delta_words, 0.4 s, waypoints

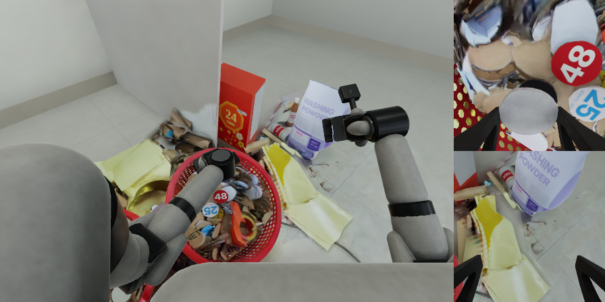R 346 437 526, 13 65 75, 98 -22 2, 89. L -69 643 478, -9 98 19, 48 21 -85, 52. Base. Camera 914, 0 72 70, 100 0 0

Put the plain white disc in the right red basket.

R right 0 tipaway 0 close 1 L right 18 down 20 away 22 tipnear 1 cw 1 close 5 B500500500
